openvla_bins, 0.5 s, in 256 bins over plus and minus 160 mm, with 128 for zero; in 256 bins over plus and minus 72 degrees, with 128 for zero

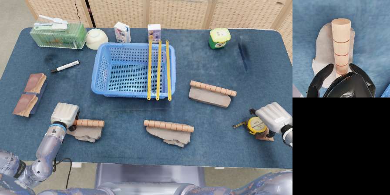R 449 106 799, -16 53 84, -42 -80 43, 89, tips -37 79 129, -49 152 135, -46 76 90, -56 72 72, -63 75 50. L -294 105 845, 33 45 83, 7 -89 46, 29, tips 22 95 112, 47 120 135, 39 78 83, 46 78 64, 56 80 46. Camera 826, -2 -46 -89

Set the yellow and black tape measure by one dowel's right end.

128 138 146 128 128 128 253 128 128 128 128 128 128 128 128 128 128 128 128 128 128 128 128 128 128 128 128 128 95 128 128 128 128 128 128 128 128 128 128 128 128 128 128 128
